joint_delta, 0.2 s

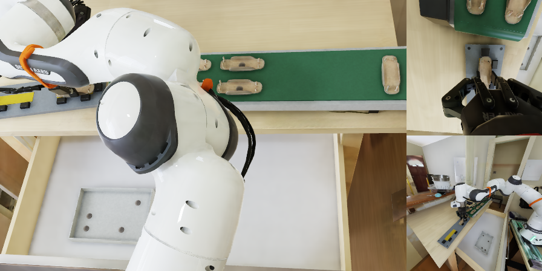R joints -38 64 75 -88 -63 102 -39, 670 151 30, -1 -1 -100, -99 14 1, 32. Camera -48 -193 848, 52 6 -85, -17 -97 -17

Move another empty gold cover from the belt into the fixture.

R489501501483496517506482
